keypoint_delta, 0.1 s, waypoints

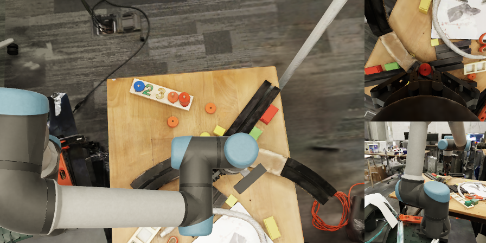R 134 1069 140, 0 100 0, -76 0 -65, 34. Camera 1181, 0 97 25, 100 0 0

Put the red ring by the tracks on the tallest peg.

R501498500474500479526500522
